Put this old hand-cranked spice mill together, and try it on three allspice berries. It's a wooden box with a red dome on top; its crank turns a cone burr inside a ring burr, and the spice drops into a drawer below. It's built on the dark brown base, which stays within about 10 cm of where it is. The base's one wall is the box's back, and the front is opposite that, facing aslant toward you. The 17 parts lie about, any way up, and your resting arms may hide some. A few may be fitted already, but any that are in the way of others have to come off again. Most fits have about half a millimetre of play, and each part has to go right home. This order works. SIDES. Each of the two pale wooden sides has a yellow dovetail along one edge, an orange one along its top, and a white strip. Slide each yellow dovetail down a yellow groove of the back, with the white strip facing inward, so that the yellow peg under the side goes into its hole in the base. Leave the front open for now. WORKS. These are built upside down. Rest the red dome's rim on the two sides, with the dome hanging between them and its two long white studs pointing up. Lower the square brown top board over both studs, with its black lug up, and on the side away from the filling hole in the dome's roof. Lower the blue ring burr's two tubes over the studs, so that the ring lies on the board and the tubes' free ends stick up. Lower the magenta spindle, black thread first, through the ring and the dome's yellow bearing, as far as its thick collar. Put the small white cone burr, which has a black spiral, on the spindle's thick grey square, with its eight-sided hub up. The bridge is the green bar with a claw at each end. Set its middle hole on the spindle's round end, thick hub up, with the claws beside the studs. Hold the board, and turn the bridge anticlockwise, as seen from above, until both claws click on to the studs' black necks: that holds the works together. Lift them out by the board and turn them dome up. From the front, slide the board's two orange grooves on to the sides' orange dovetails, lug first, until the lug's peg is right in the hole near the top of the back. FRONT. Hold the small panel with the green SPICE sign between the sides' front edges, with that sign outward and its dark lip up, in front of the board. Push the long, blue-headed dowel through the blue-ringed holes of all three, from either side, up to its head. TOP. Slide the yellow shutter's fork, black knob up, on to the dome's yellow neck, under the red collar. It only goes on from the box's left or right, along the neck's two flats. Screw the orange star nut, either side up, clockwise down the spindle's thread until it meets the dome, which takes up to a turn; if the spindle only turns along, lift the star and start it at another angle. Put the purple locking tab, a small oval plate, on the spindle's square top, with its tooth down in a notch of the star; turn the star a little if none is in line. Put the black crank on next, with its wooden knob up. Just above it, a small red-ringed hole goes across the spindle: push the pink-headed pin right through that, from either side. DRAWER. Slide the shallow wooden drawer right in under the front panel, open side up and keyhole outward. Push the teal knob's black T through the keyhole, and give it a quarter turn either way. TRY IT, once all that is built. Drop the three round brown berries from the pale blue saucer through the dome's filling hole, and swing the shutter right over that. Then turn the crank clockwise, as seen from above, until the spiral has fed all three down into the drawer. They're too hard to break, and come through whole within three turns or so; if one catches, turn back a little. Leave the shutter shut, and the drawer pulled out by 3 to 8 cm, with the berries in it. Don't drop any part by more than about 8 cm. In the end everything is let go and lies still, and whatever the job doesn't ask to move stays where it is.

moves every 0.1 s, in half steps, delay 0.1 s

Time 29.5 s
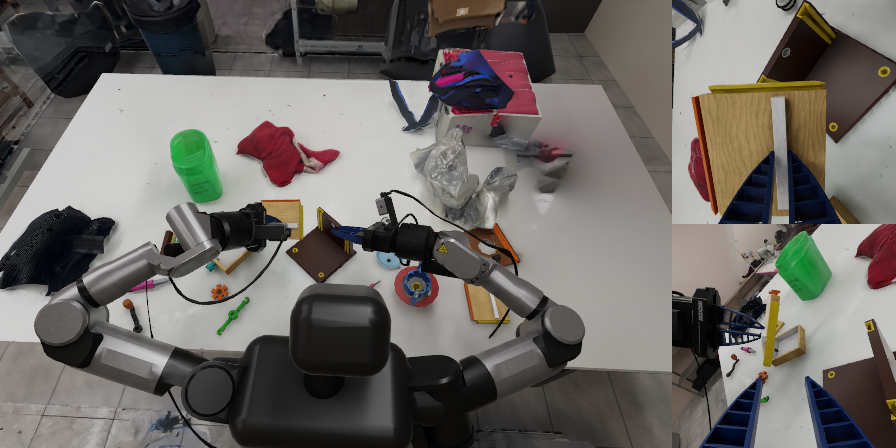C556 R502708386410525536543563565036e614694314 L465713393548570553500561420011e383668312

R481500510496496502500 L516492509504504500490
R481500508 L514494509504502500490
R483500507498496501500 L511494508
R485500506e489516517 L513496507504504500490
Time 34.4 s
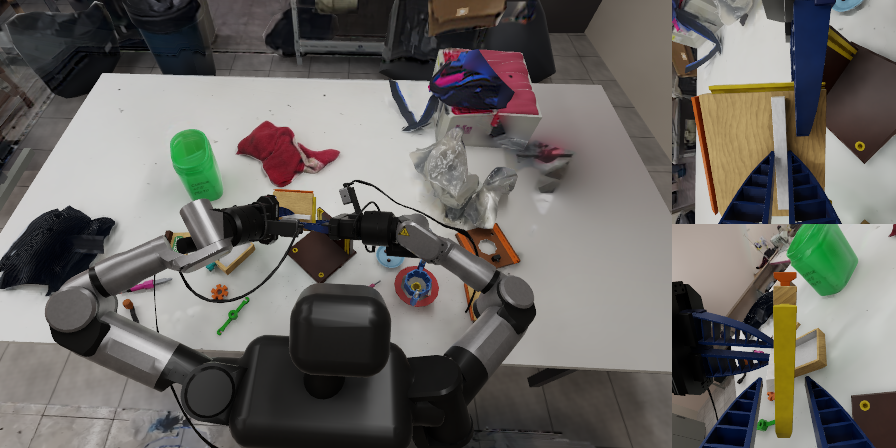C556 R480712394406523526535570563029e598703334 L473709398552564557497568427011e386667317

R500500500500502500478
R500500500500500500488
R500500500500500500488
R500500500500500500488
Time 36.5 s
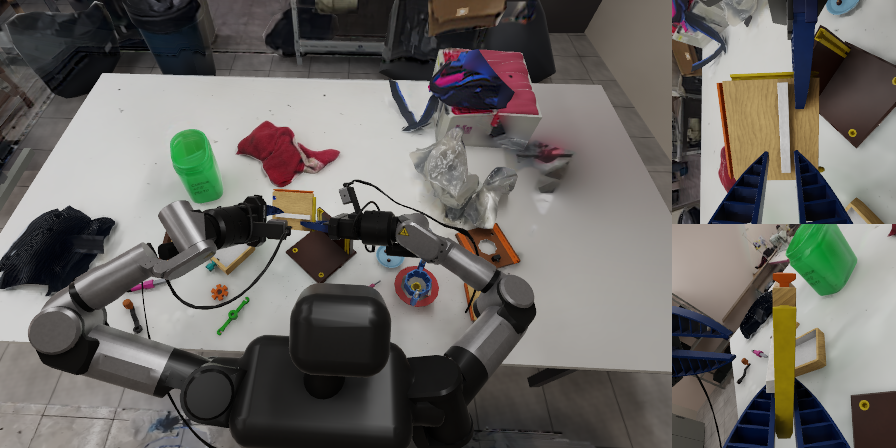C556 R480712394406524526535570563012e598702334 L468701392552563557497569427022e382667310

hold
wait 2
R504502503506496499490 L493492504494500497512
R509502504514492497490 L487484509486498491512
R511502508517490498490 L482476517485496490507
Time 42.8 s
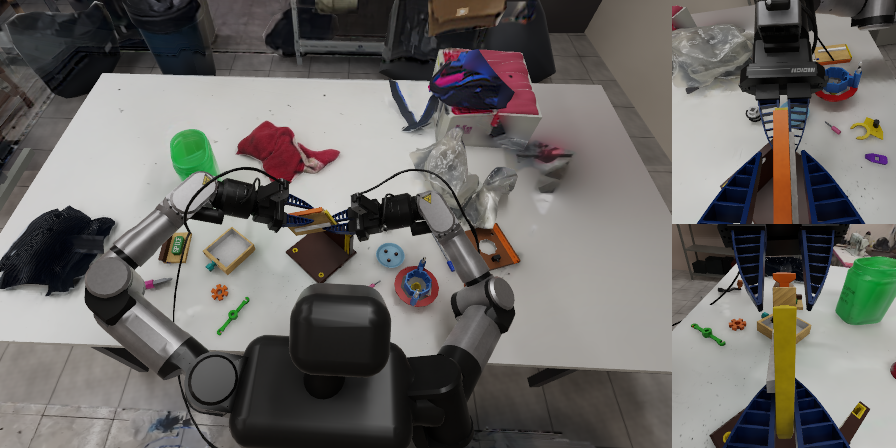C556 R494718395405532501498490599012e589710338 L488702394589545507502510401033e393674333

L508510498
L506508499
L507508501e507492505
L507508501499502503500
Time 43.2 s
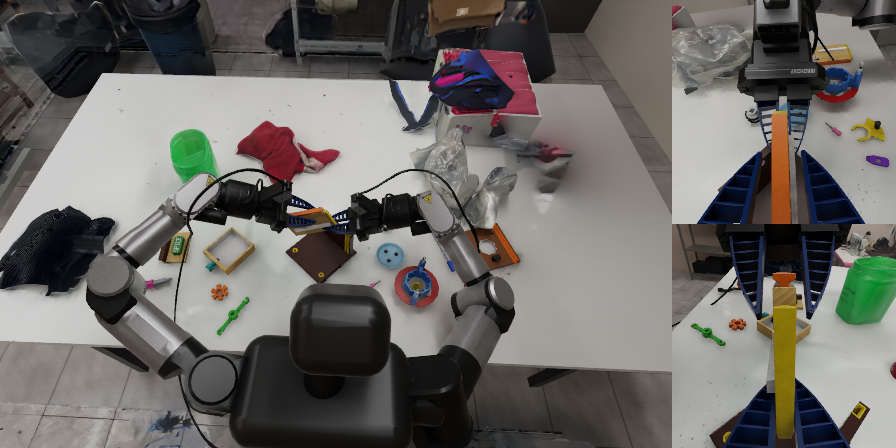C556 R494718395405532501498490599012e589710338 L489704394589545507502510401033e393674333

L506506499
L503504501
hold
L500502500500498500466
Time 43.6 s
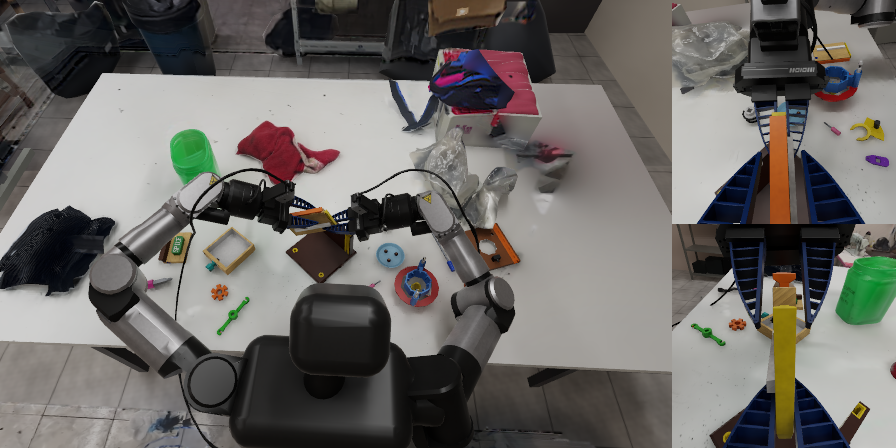C556 R494718395405532501498490599012e589710338 L490704394589546505501510400033e395673334

L498502501500498500466
L497502499500500500480
L498502501500500500489
L498502501501500502488
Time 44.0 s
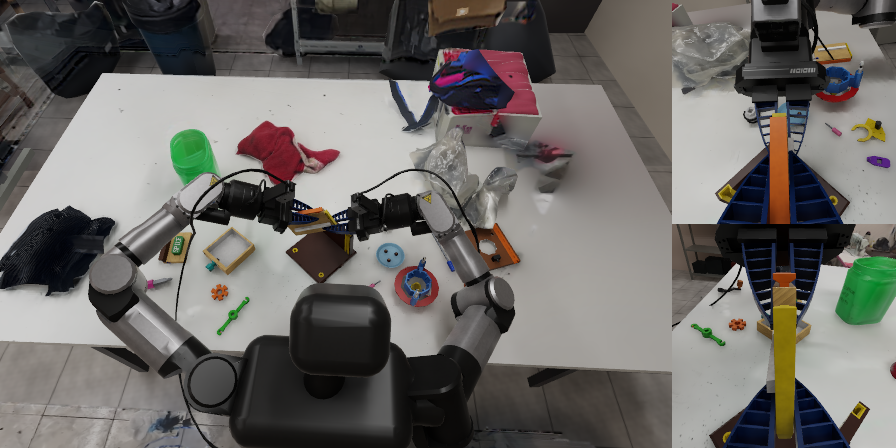C556 R494718395405532501498490599012e589710338 L491704394589546506501510401012e394673334

L500502500500500500489
L498502501
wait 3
R499500498500498500514
R499500498500498500513
R498500501500500500510
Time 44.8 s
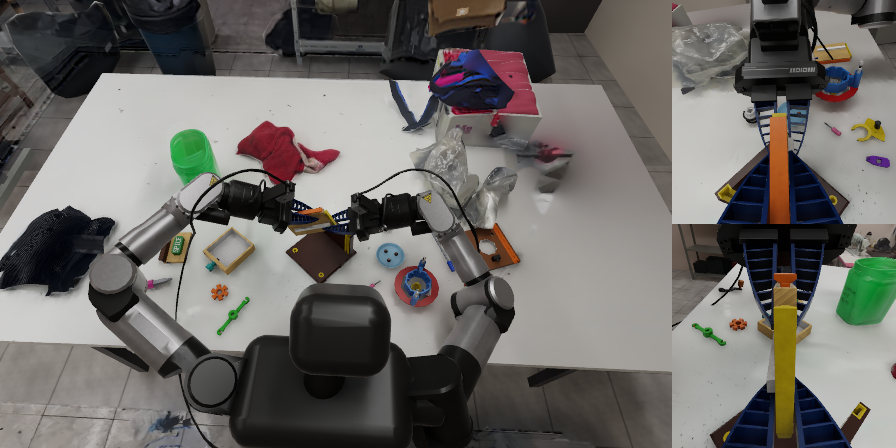C556 R494718395405532501497490599018e589710338 L490705394589546506501510400012e394673334

hold
hold
hold
R509500500
R516498501
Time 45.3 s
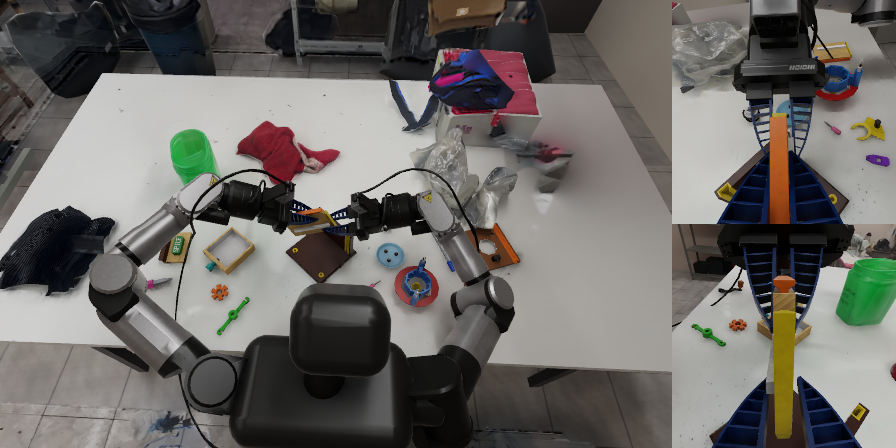C556 R494717395405532500497490599023e589710338 L490705394589546506501510400012e394673334

R521494500
R519494501
R519496501
R516496501
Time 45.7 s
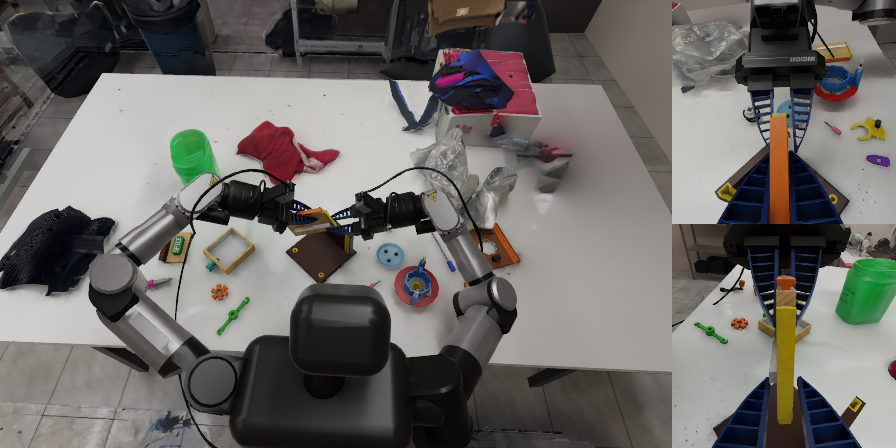C556 R497716395405532500497490599023e590709338 L490705394589546506501510400012e394673334

R514498501
R512498501e512486496
R512498501e512484496
R513500502
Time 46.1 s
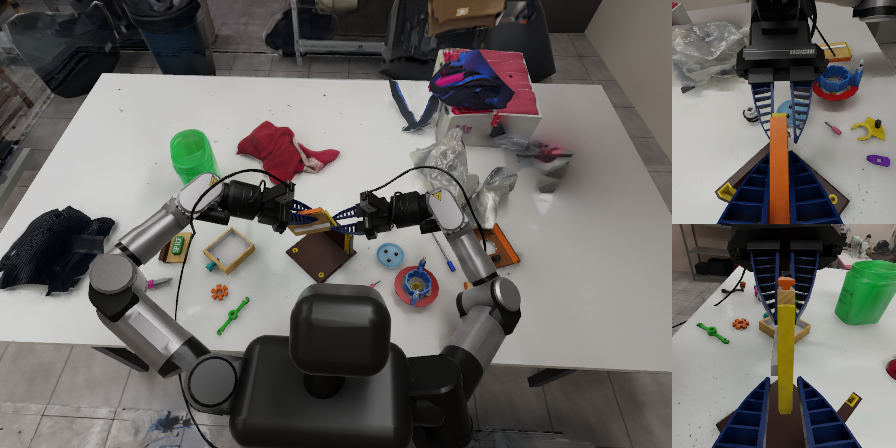C556 R500715395405531500497490599023e592708337 L490705394589546506501510400012e394673334

R510498502
R510498502
R510496502
R512496501
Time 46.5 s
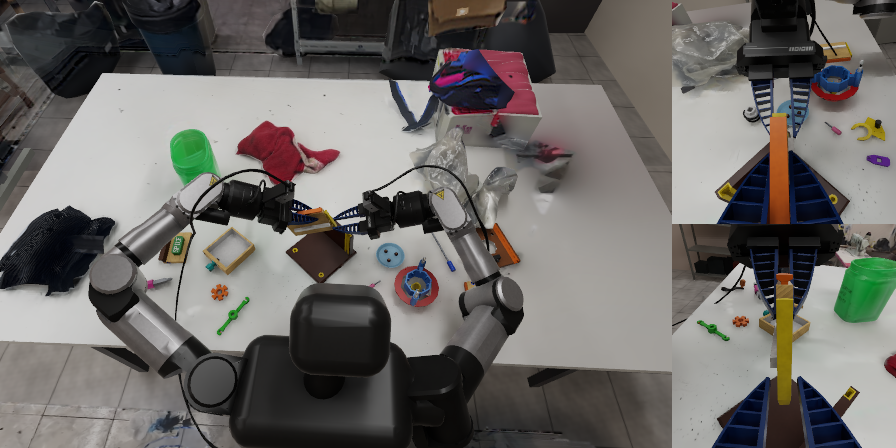C556 R501716395405532500497490599023e593707337 L490705394589546506501510400012e394673334

R511494499
R512494501e510484497
R510496502e510484497
R511500503
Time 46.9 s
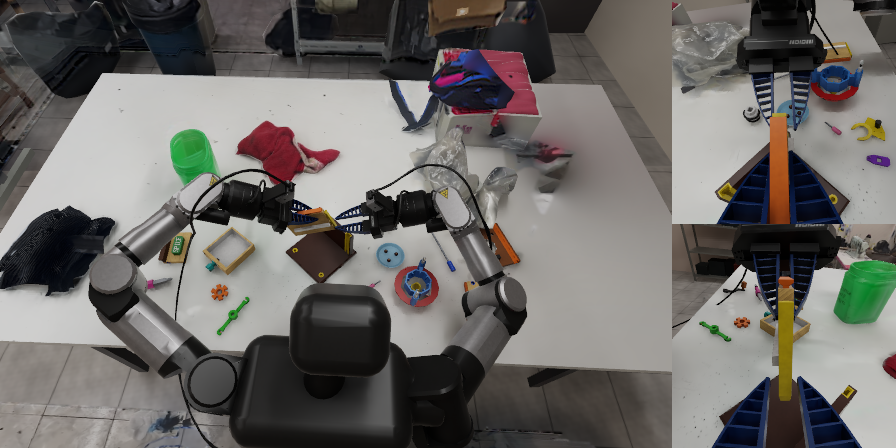C556 R503714395405531500497490599023e594706336 L490705394589546506501510400012e394673334

R509500500
R506500499
hold
hold
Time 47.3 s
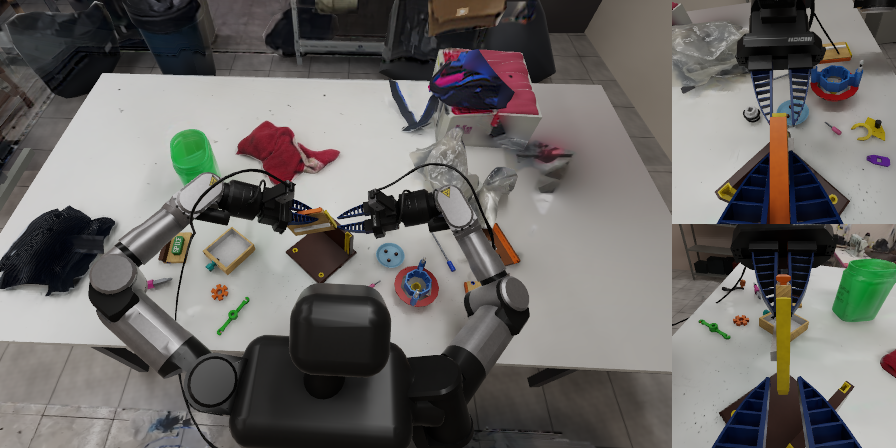C556 R504714395405532501497490599023e595704336 L490705394589546506501510400012e394673334

hold
R502492508506502499500 L498502505497492504490
R502482517513504500500 L496504514494484510490
R502476521515504499500 L496504514494482510490
R501480515511502499500 L498502510497488506490
R501486520513504500500 L497504511495486507490
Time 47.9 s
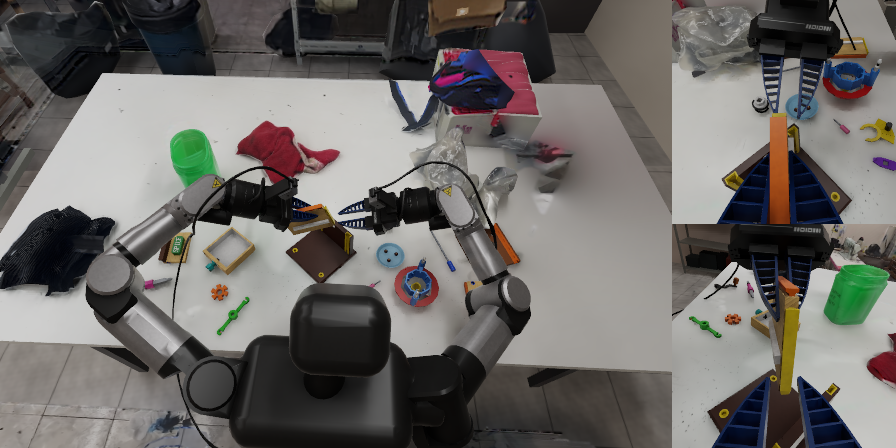C556 R505711398405532504499483599023e595703336 L490705397585550513511507401012e395671333

R503492528518506500500 L493506517492480511490
R502494526518504500500 L495504516494482510490
R504504525515504499500 L496504514495482507490
R503510528515504499500 L496506514495482507490
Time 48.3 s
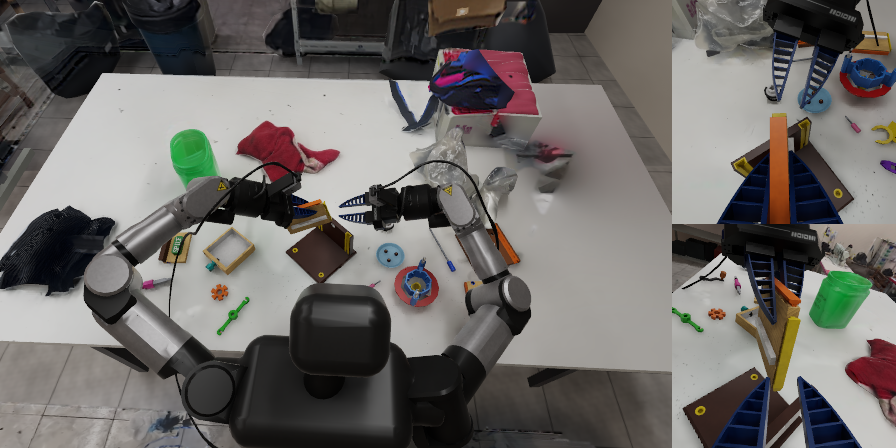C556 R505710403406532511501471596023e595703336 L489706401580556522524503403012e395667332

R503514528515504499500 L496506514496482509490
R501510520511504499500 L497504511498488505490
R500514518508504498500 L499504507497490504490
R501518520509502500500 L497506511496486505490
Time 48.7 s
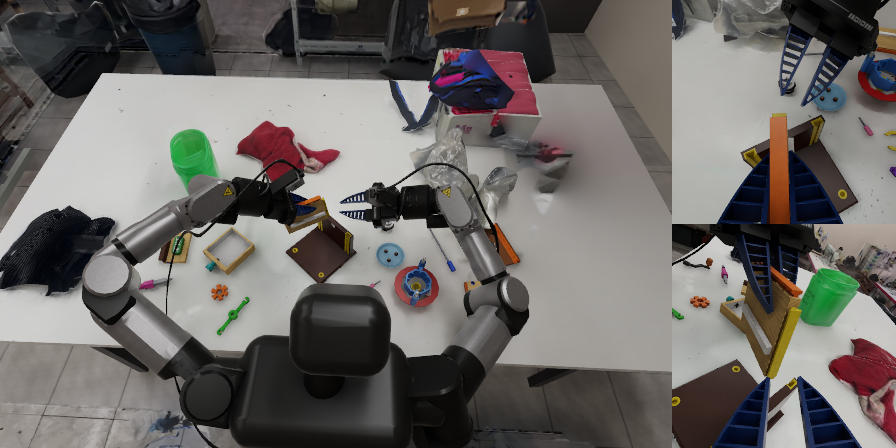C556 R506712407406532516503463593023e595704336 L488706403575560529534502406012e396665331

R501522520511502499500 L498504510497486506490
R502524521511504499500 L500506509497488506490
R500518518508504498500 L499506507497490504490
R501520515506502499500 L499504507497490504490
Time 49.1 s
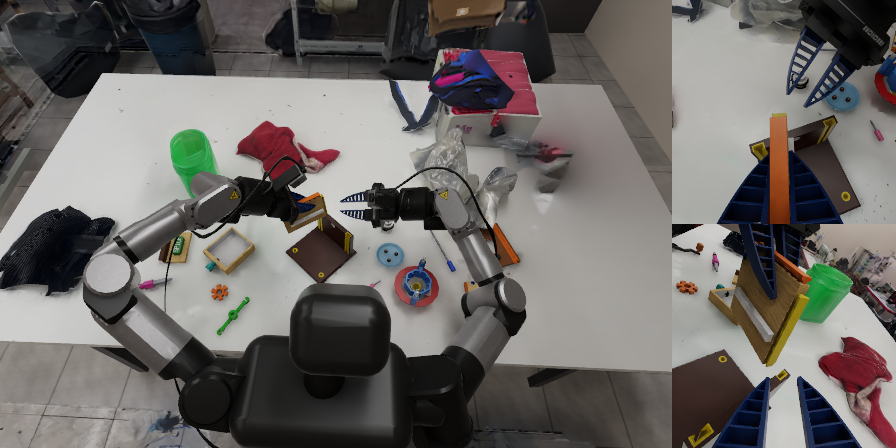C556 R506716411407531520504456590023e594707336 L487707406570563534544500410012e398662331

R502524517508502498500 L498504508497488504490
R502530517508504498500 L498504510497488504490
R501526515508504498500 L498506508498488505490
R500528513508502498500 L498506508498486505490
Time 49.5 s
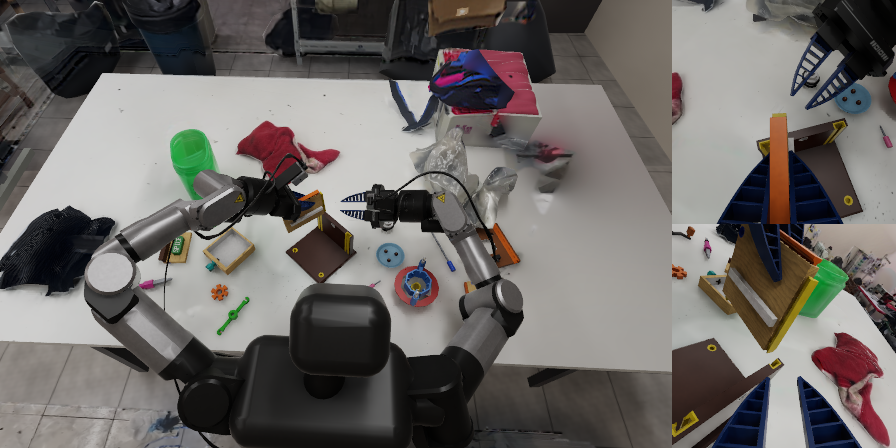C556 R507721415408531524506450586023e593709336 L486708409565565540553500415012e400660330

R498516510 L500504504499492503490
R501518511504502500500 L500504504499494503490
R501524511506502499500 L497506506499490503490
R501528511506502499500 L499506507499490503490
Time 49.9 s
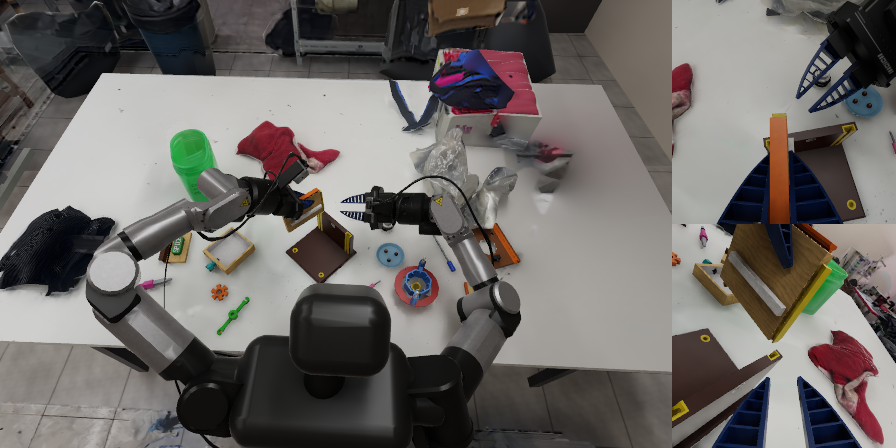C556 R507725417409531526506446584023e592712335 L486708410560567544559500419012e401657330

R501524511506502499500 L498506505497492504490
R501522511506504499500 L498506505497492504490
R501520511506504499500 L497504506499492503490
R498514505 L497504504499494503490
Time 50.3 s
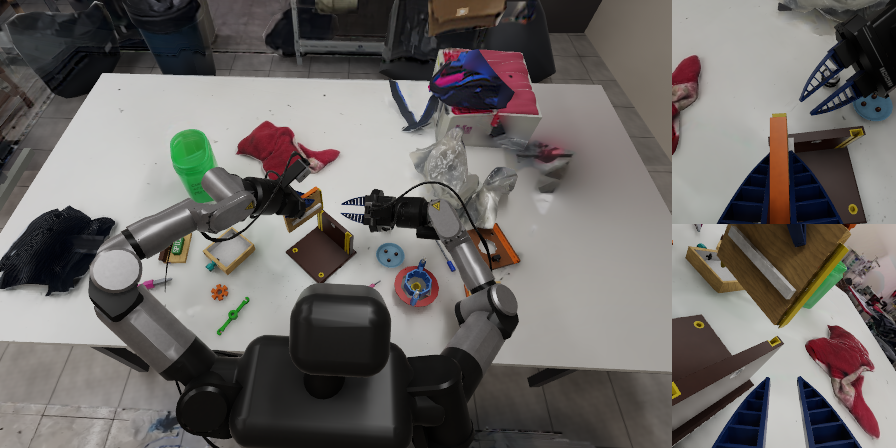C556 R507730419409531529507442581023e592714335 L486709412556568547564500423012e403656330

R500512504 L498506501
R501514506504500498500 L500510500498498501490
R501514506 L498510501498496501490
R500512504503502501500 L498510501
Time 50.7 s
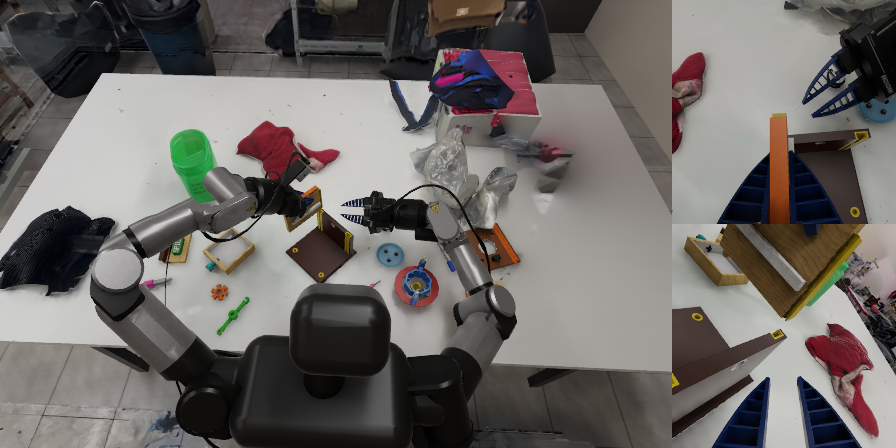C556 R507732420410531530506440580023e591716335 L485709412554569548566500425012e404655330

R500512504 L500506500
R499512503502502499500 L500508500501498502490
R499508503 L500508500
R499510503502500499500 L499508498
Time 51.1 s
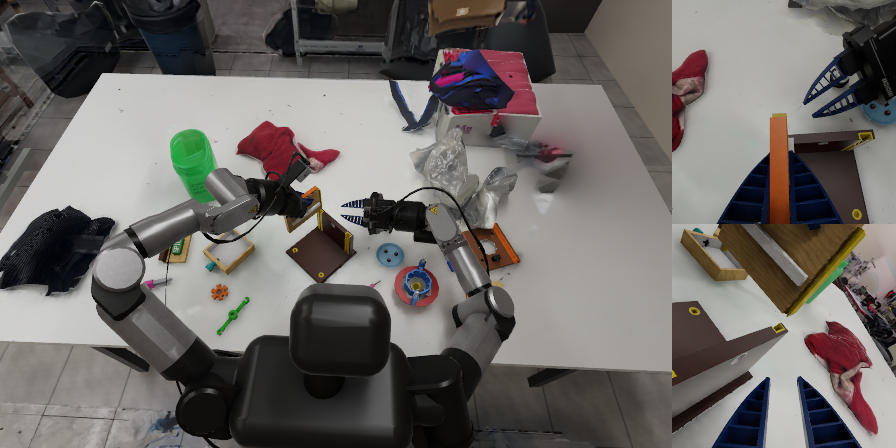C556 R508734420410530531507439579023e591717334 L485710413554569549568500426012e404654330

R499510503 L500506500498498501490
R499510503502500499500 L500508500
R501512502 L500506500
R502512504502502499500 L498506501500498500490
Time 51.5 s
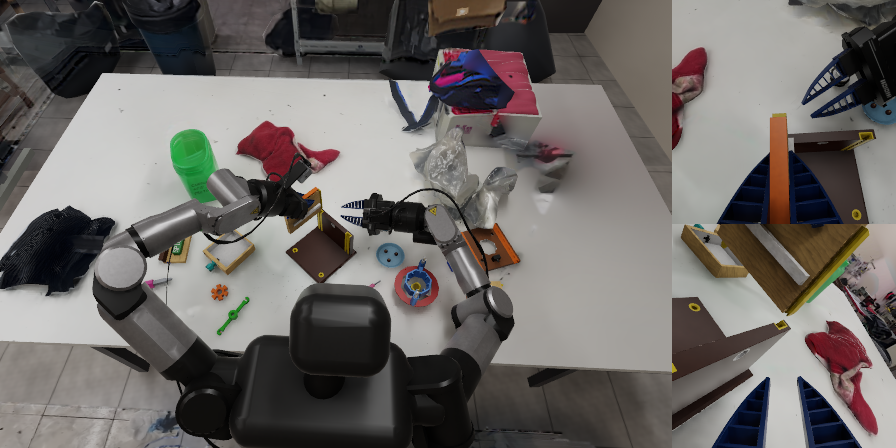C556 R507736421410530532507438578023e591718334 L486711413553569549568500427012e405654330

R500510504 L498506501
R499510503504500500500 L497508499
R499510503 L498506501499498503490
R501510502 L498506501
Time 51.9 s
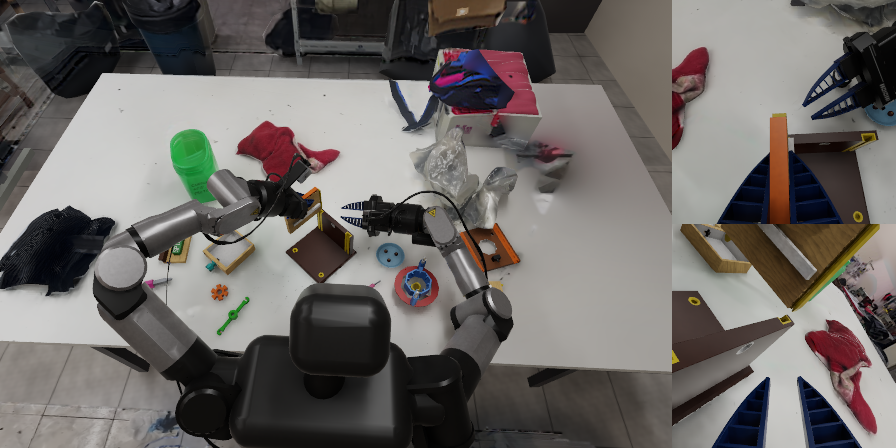C556 R507738421410530533506436577023e590719334 L485712413552569550569500428012e405654330

L499504498
L497504499
L499504498
L499504498
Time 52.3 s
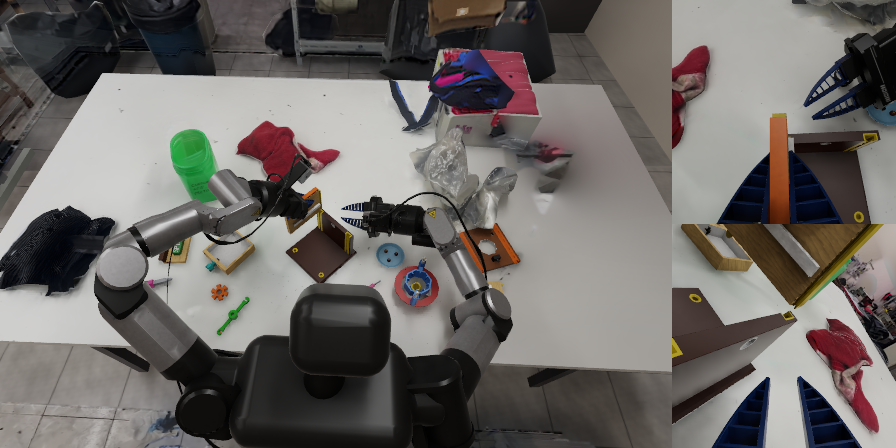C556 R508739421410530533507436577023e590720334 L485712413552569550569501428012e406654331

hold
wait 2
L501502502496500502490
L504502503492500502490
L504498503
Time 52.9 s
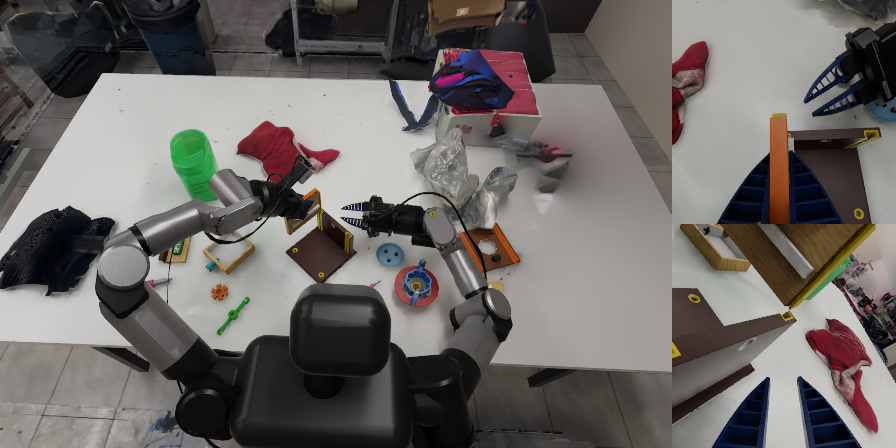C556 R508739421410530533507436577023e590720334 L485713413551571549569501428012e406654331

hold
hold
hold
L500502500
L500506500
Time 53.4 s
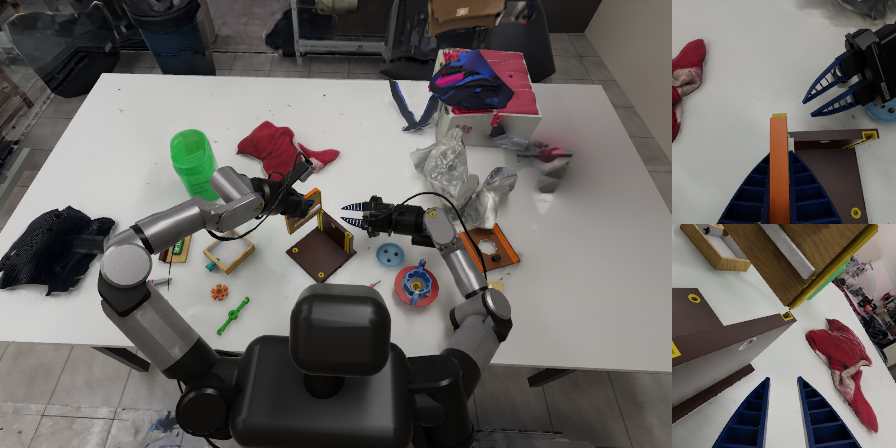C556 R508739421410530533507436577023e590720334 L485713413551572548569499428012e407654332

L500510500
L500510500
L500510500
L500510500
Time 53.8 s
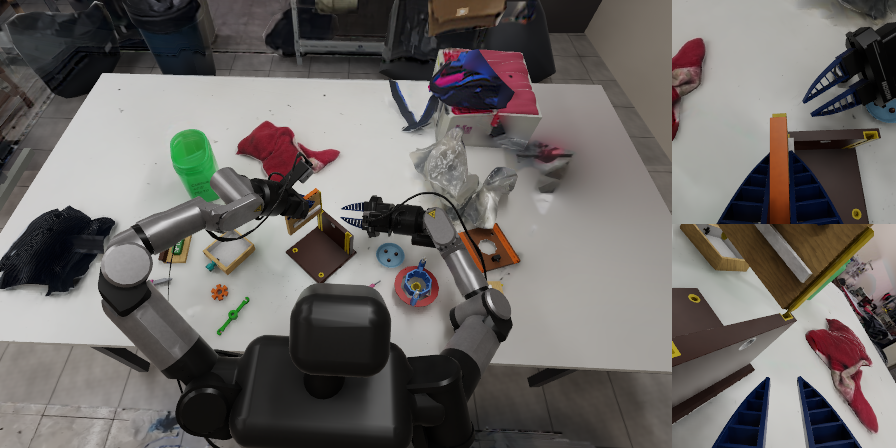C556 R508739421410530533507436577023e590720334 L486714414551572548569499428012e407654332

L500512500
L500512500
L500512500
L499512498
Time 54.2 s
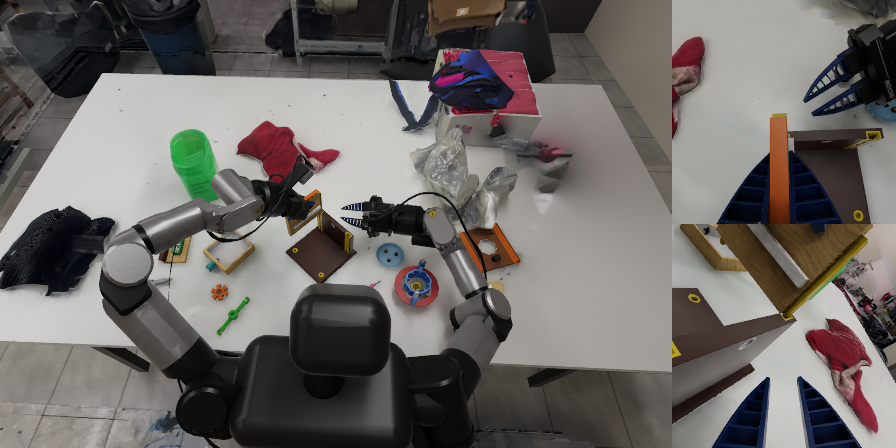C556 R508739421410530533507436577023e590720334 L486715414551571548569499428012e407654332

L499512498
L501514497
L500500500
L500500500500500500490
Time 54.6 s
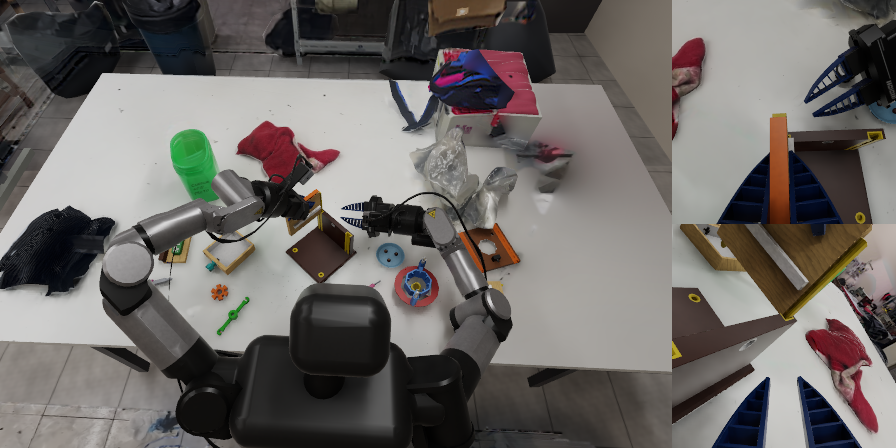C556 R508739421410530533507436576023e590720334 L486715414551571549569499428012e407654332

hold
hold
hold
hold
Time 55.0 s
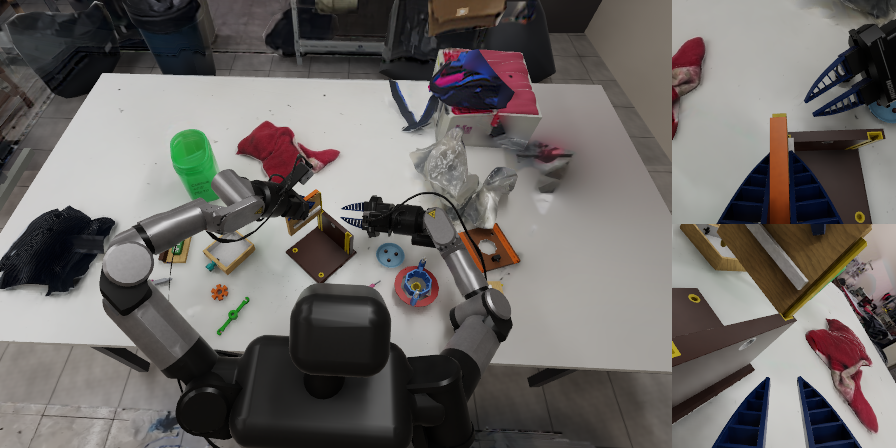C556 R508739421410530533507436576023e590720334 L486715414551571548569499428012e407654332

L499502498
L499504498
L499506498
L501508497
L501510497
L499512498
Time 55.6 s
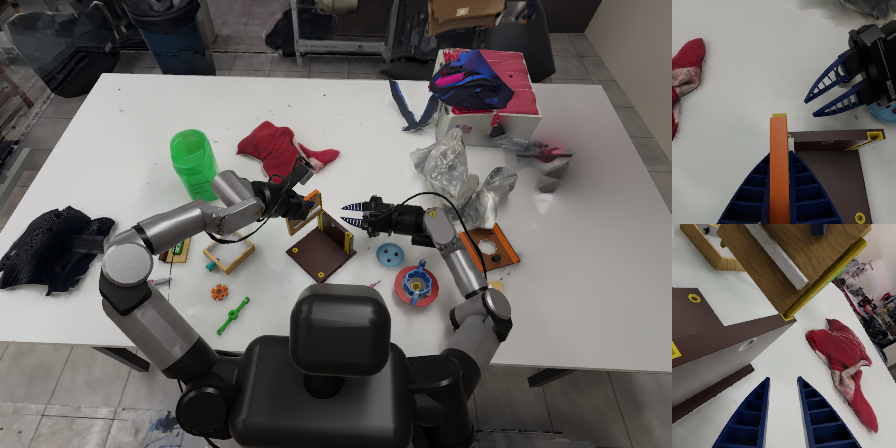C556 R508739421410530533507436576023e590720334 L486715414551571549570499428012e407654332

L498514496
L498518496
L498520496
L497524495
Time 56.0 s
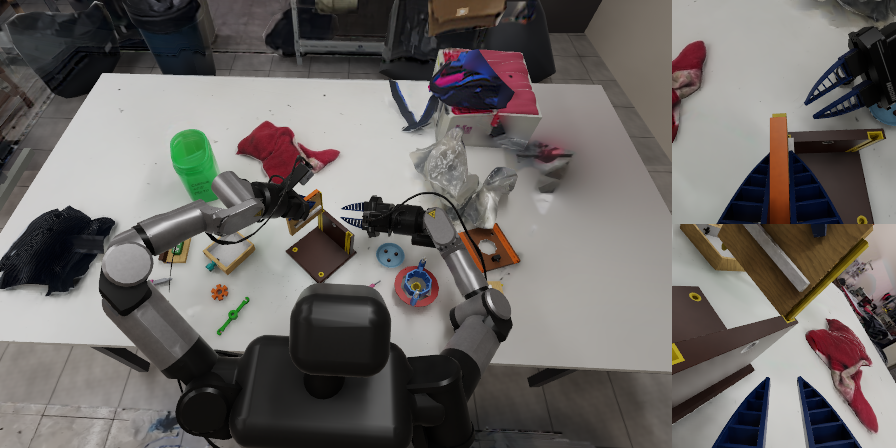C556 R508739421410530533507436576023e590720334 L486715414552570550569500428012e406654332

L500500500500500500490
L500500500
L499502498
hold
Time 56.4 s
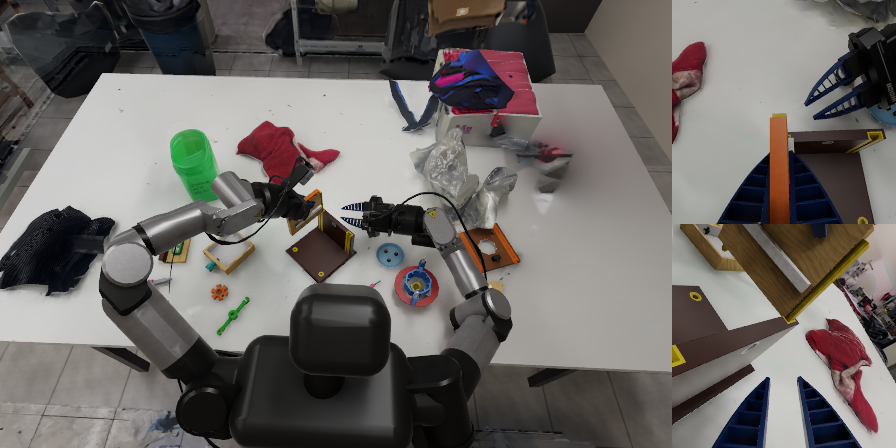C556 R508739421410530533507436576023e590720334 L486715415552569550569500428012e406654332

hold
L499498498
L495496496498500501490
L495494496496500502490
L498490496497502504490
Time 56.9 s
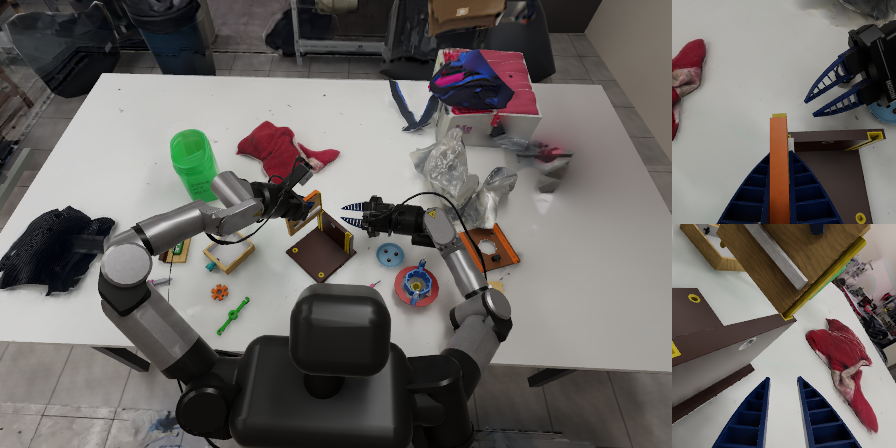C556 R508739421410530533507436576023e590720334 L485715414551571549570499428012e406654332

L499492498
L500496500
hold
hold
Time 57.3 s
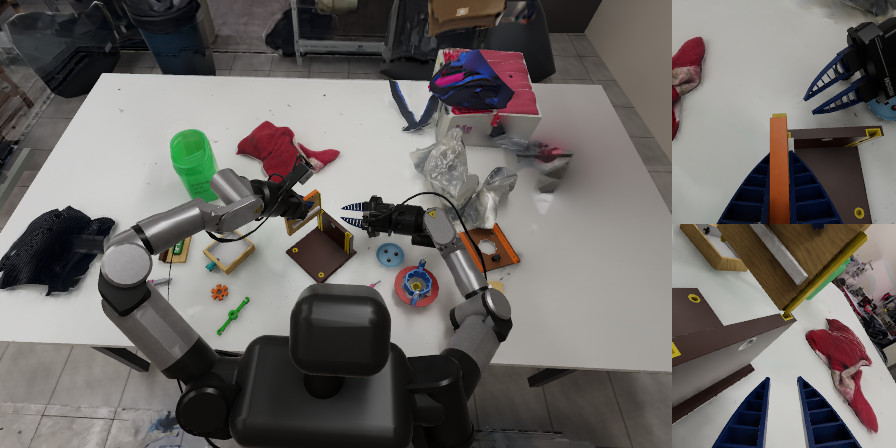C556 R508739421410530533507436576023e590720334 L485715414551572548569500428012e407654332

L503498501
L503500501499498498490
L502502499
L500504500
L500506500
L500508500
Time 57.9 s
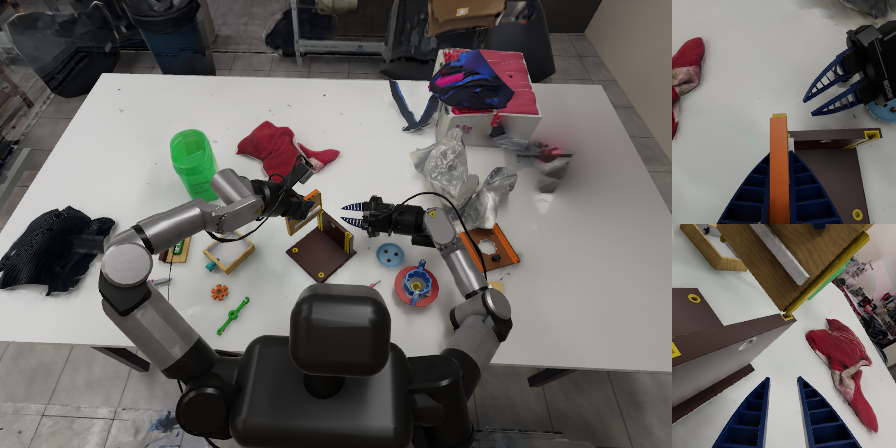C556 R508739421410530533507436576023e590720334 L486714414551571548569499428012e407654332

L500510500
L500510500
L500510500
L500512500
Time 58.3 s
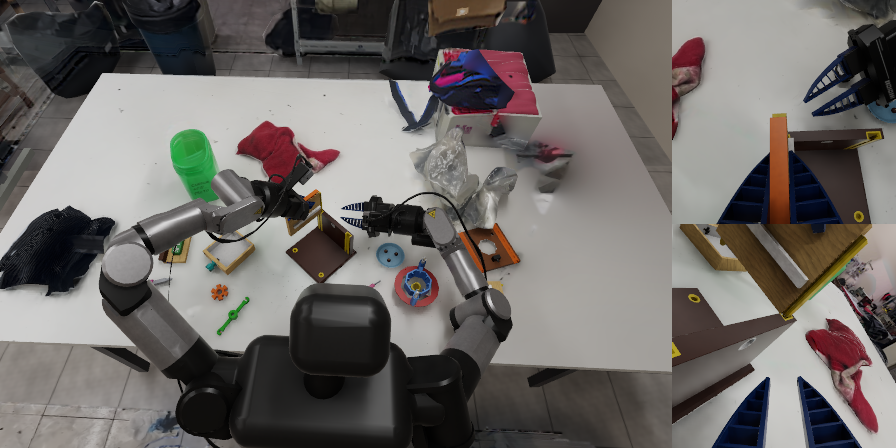C556 R508739421410530533507436576023e590720334 L486715414551571548569499428012e407654332

L499514498
L501516497
L500500500
L500500500500500500490
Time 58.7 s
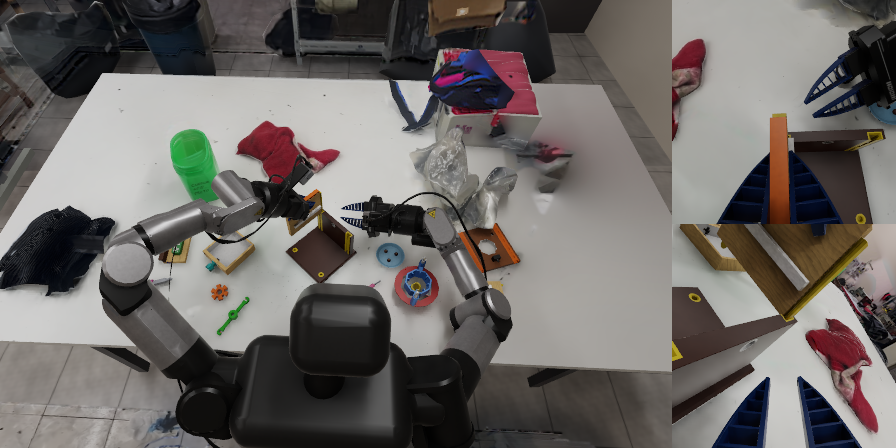C556 R508739421410530533507436576023e590720334 L486715414551571549569499428012e407654332

L500500500
hold
hold
hold
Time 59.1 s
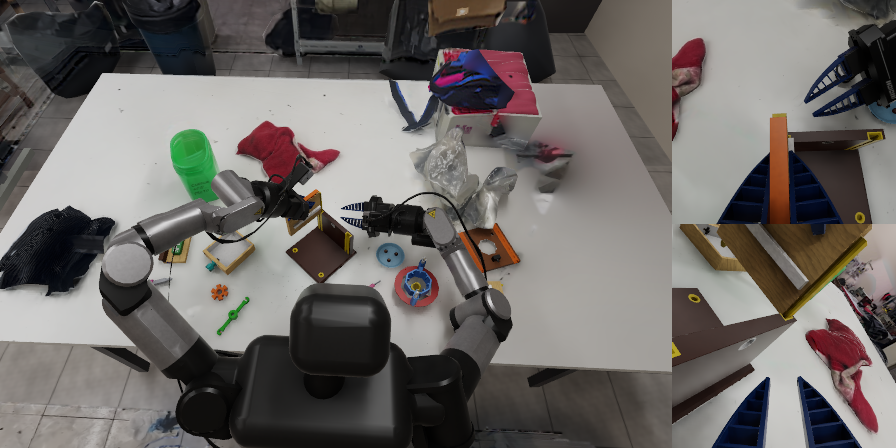C556 R508739421410530533507436576023e590720334 L486715414551571549569499428012e407654332

L499502498
L498502496
L498502496
L498500496498500501490
L498500496
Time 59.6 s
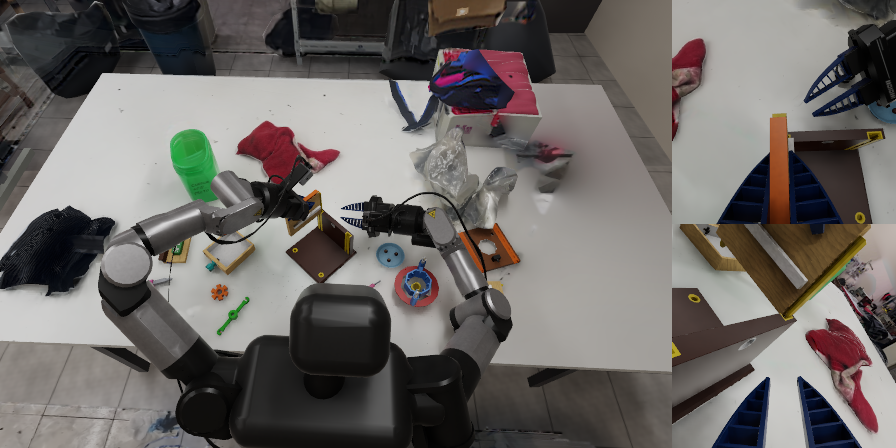C556 R508739421410530533507436576023e590720334 L485715414551571549569499428012e406654332

L498502496
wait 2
L497502499
hold
L500504500
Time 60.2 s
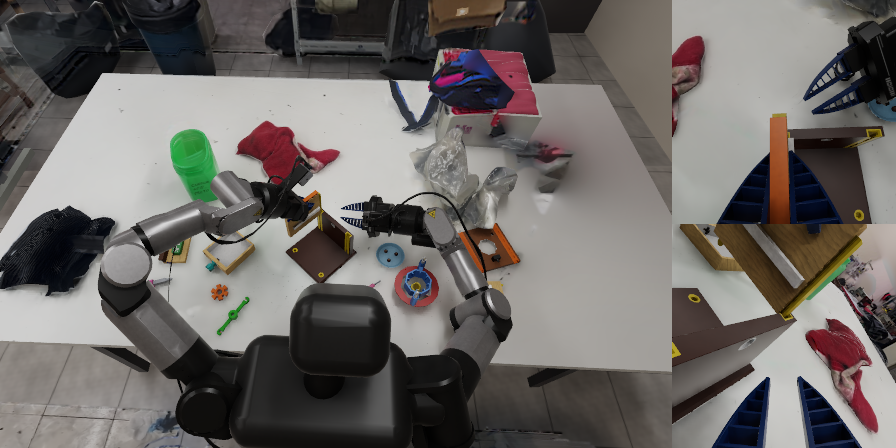C556 R508739421410530533507436576023e590720334 L485716413551571548569499428012e406654332

L500506500
L500508500
L500508500
L500512500
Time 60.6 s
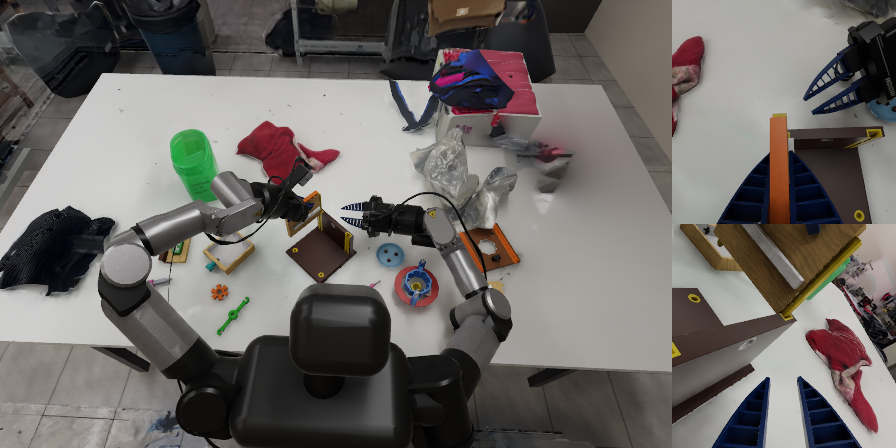C556 R508739421410530533507436576023e590720334 L485716413551571549569499428012e406654332

L500500500
L500500500
L500500500
hold
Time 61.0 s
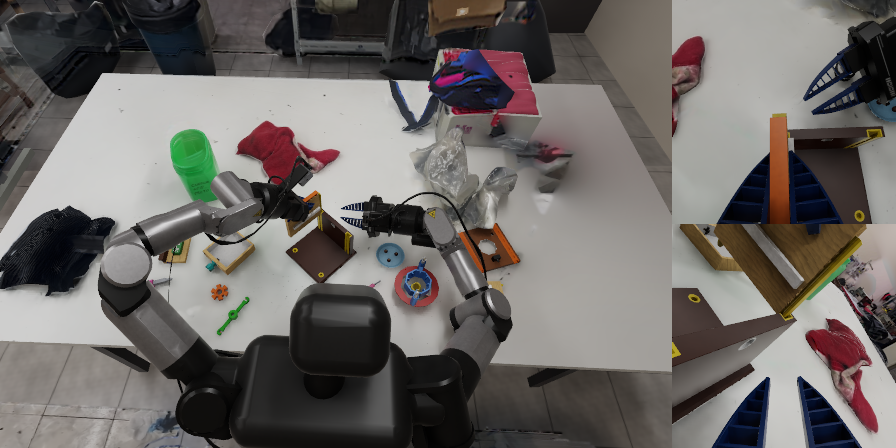C556 R508739421410530533507436576023e590720334 L485716413551571549569499428012e406654332

hold
L500504500
L500506500
L498508501
L500510500
L500512500
L500512500
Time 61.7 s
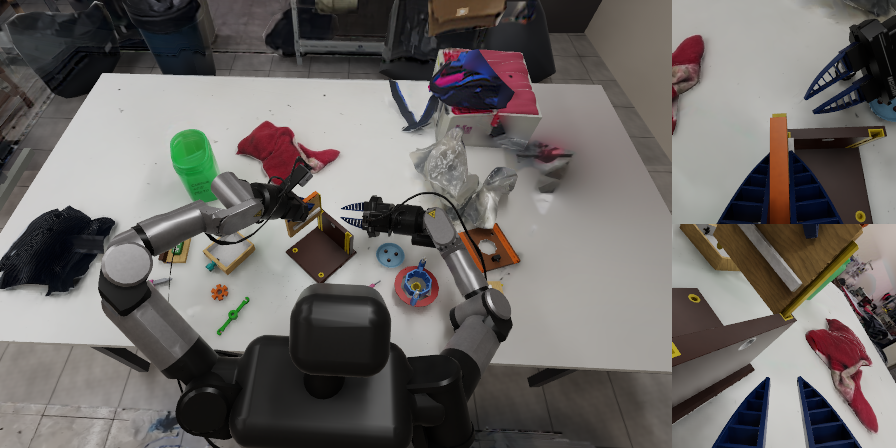C556 R508739421410530533507436576023e590720334 L485717414551571549569499428012e406655332

L500510500
L500510500
L500510500
L500510500
